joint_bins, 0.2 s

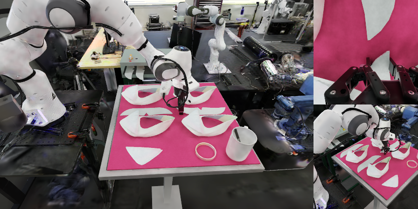R joints -12 47 15 -97 -21 146 24, 687 24 19, 8 -1 -100, 17 99 1, 41. Camera 531 -680 632, 2 78 -63, 100 -4 0

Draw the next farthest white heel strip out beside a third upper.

128 128 128 128 128 128 128 5
